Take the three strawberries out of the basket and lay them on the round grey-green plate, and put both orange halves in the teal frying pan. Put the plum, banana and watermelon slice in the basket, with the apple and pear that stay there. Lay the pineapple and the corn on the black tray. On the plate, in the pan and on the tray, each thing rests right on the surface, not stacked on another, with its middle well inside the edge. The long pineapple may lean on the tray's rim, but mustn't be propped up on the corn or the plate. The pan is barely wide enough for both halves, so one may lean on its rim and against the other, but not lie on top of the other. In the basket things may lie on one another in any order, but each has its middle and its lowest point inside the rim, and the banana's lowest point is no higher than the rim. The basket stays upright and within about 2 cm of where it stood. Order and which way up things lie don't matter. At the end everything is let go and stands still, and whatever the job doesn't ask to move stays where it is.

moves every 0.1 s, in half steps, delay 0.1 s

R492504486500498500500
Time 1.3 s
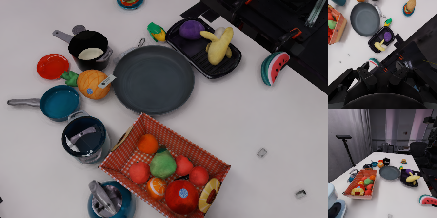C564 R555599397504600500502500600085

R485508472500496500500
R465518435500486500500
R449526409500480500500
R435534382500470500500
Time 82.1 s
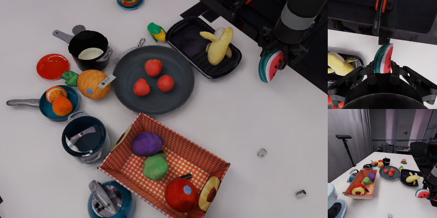C564 R581665367498600496575498434049

R402466393490520503490
R402470393489520502490
R401474392489524502490
R402474393488526503490
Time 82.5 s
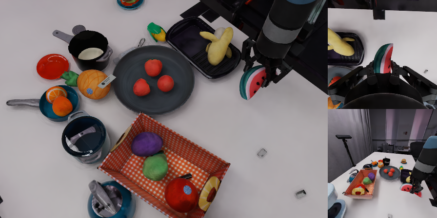C564 R563658348495599490566495425049

R402476393488528503490
R402476393488528503490
R401476392489526505490
R401474392489526505490
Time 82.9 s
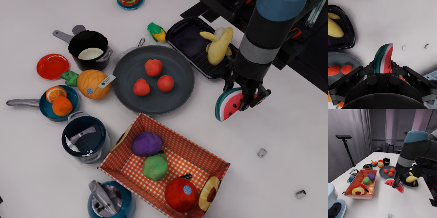C564 R545654328491598483552490415049

R401476392490522503490
R401476392489520502490
R402480393492518502490
R403482395492518502490
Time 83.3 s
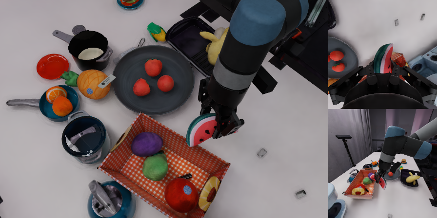C564 R527649309486597478540486410049

R415492407494516501490
R427498418492516502490
R454510448494514501490
R472516470496512500490
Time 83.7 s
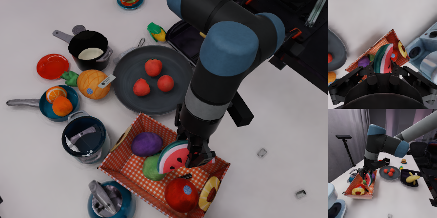C564 R512647292482595476531482407049

R491516489497506499490
R494508494
hold
hold
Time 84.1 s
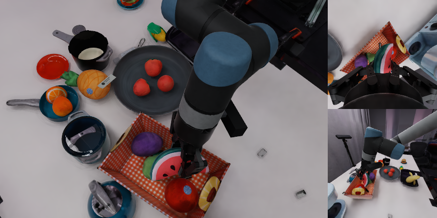C564 R510649290481595475527480406049

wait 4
R507510500500504500490
R514520501500506500490
R524542502501518502490
R527556502501526502490
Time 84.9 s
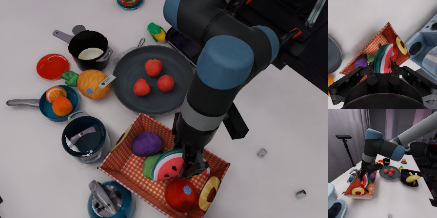C564 R511651290480595475524480405048

R520556502502524499490
R510546501502512499490
R503536501
R501534502
